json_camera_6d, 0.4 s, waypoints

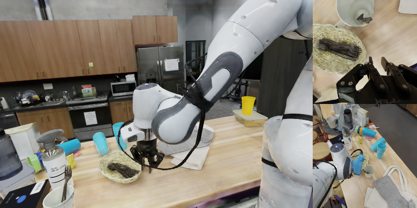R -37 257 547, -2 92 39, 93 16 -34, 31. Camera 470, -8 -96 -27
{"arm": {"position": [-0.037, 0.257, 0.547], "rotation": [0.374, -0.356, 0.856, 0.927, 0.162, -0.338], "gripper": 0.031}}

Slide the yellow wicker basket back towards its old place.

{"arm": {"position": [-0.023, 0.283, 0.565], "rotation": [0.405, -0.326, 0.854, 0.913, 0.189, -0.361], "gripper": 0.030}}
